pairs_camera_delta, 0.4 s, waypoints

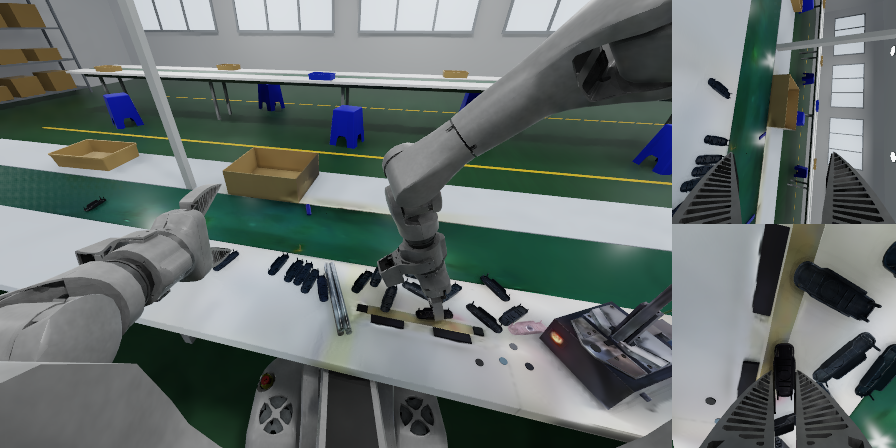R 242 210 656, 34 75 56, -3 -59 81, 26. L -222 -8 519, 0 -29 96, -3 -96 -29, 119. Base. Camera 577, 0 -81 -59

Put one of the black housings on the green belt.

R: position x=+0 y=-19 z=-16 rotation rx=-0.2 ry=+0.3 rz=-0.1 grip=-5 | L: position x=+0 y=+0 z=+0 | base forward=+0 left=+0 turn_left=+0.0
